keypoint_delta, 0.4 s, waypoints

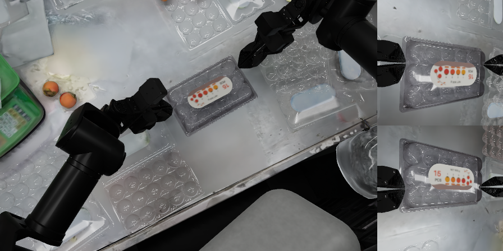R 152 977 378, -52 80 -29, -50 -1 86, 0. L -55 984 252, 51 80 32, 53 0 -85, 0. Camera 1025, 0 98 20, 100 0 0

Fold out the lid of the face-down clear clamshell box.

R503486477483498523483492522 L518483484486498527487492526
